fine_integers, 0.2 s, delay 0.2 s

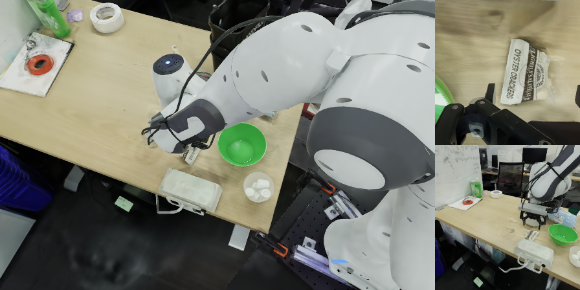R 559 79 71, -3 2 -100, 92 40 -2, 89. Camera 212 314 865, 30 -33 -90, -75 -67 -1
55916,7911,7142,-17017,-26007,23,8860

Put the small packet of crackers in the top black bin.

55837,8031,7087,-16728,-26503,-46,8860
